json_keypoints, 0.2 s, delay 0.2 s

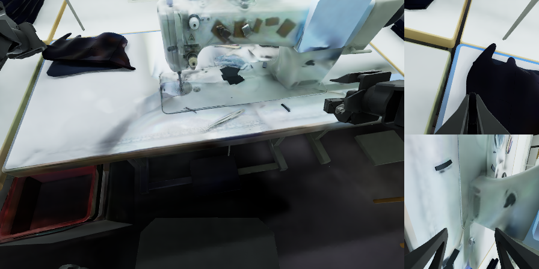R 535 -304 83, 76 20 -62, 61 11 79, 59. L 758 545 59, 74 11 -66, 32 -93 20, 9. Base. Camera 220 27 420, 50 0 -87, 0 -100 0
{"right": {"points": [443.8, -327.3, 157.4, 511.3, -308.0, 52.2, 559.4, -299.3, 114.6]}, "left": {"points": [669.0, 531.7, 137.9, 762.7, 531.8, 61.5, 753.5, 558.8, 55.8]}, "base": [0.0, 0.0, 0.000]}

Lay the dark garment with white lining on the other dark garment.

{"right": {"points": [443.9, -327.3, 157.4, 511.2, -308.0, 52.1, 559.4, -299.4, 114.5]}, "left": {"points": [666.9, 539.4, 127.4, 758.8, 543.3, 49.7, 752.5, 561.8, 45.7]}}
